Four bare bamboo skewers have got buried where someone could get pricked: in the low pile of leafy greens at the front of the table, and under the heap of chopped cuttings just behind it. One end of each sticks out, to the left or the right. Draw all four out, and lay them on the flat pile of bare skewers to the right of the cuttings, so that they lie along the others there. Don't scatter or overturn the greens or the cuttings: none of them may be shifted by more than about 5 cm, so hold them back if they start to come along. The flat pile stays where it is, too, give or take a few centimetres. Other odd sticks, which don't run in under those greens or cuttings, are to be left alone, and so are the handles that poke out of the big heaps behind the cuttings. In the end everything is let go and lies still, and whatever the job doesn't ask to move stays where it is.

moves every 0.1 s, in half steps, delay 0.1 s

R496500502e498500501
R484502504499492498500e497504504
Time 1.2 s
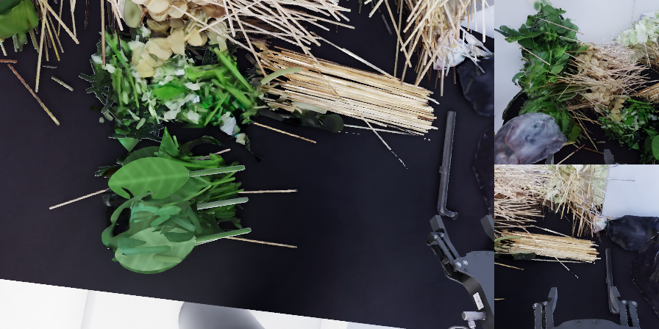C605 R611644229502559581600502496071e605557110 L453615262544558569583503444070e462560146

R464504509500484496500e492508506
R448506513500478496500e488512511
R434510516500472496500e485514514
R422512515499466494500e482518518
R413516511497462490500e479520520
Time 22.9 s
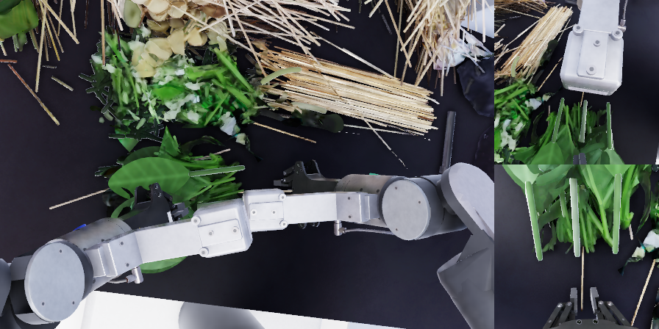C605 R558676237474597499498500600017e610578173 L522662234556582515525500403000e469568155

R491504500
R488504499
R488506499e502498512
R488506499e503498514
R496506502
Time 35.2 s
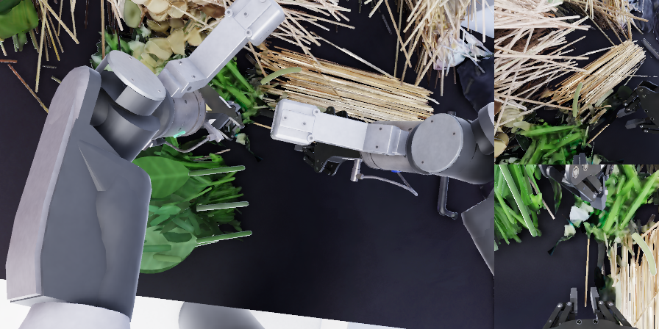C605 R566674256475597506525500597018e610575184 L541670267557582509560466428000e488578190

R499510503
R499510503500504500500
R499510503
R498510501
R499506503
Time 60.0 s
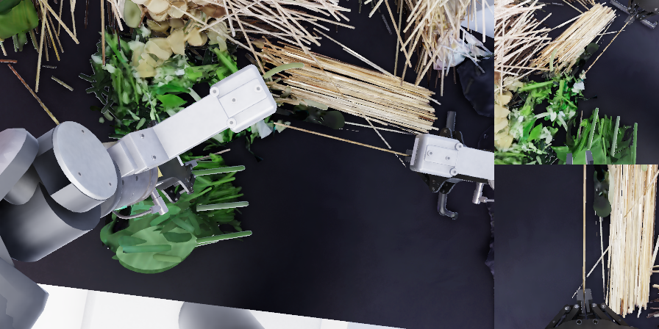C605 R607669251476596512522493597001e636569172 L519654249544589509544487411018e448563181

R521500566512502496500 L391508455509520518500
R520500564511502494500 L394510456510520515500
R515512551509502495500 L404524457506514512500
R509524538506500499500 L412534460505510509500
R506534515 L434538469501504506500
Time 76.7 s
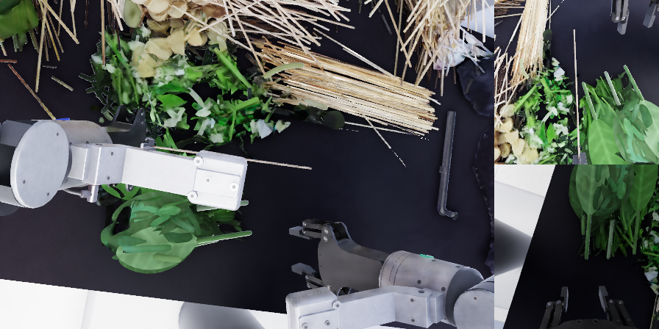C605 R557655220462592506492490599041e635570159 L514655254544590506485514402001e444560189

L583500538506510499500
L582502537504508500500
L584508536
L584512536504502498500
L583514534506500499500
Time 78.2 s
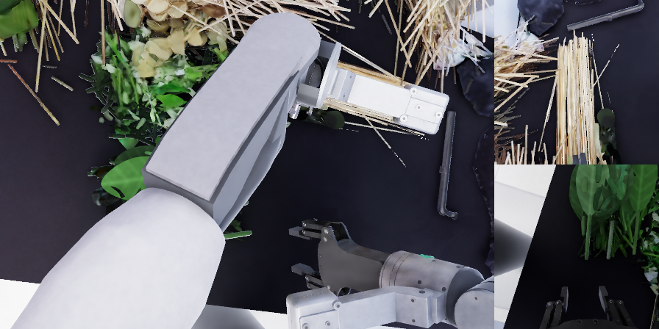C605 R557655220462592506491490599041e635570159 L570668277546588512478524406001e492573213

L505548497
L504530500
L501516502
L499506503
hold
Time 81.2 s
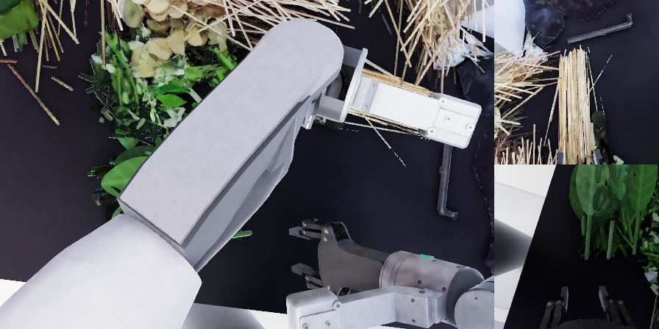C605 R557655220462592506491490599041e635570159 L569654273545588512477524406041e483574209

hold
hold
hold
hold
hold
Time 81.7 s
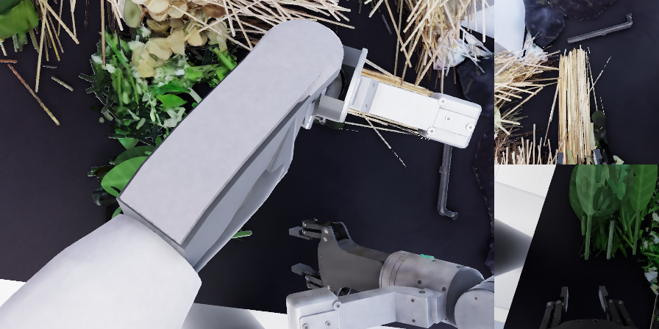C605 R557655220462592506491490599041e635570159 L569654273545588512478524406041e483574209

hold
hold
hold
hold
hold
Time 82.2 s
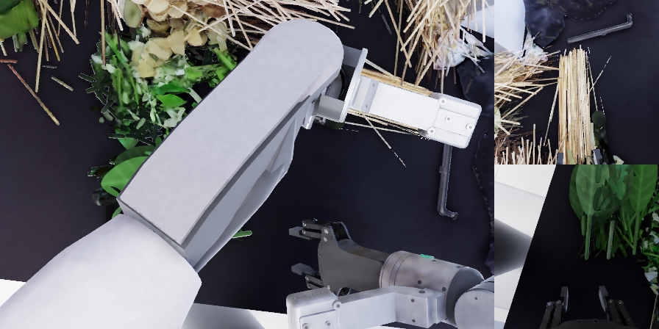C605 R557655220462592506491490599041e635570159 L569654273545588512478524406041e483574209

done
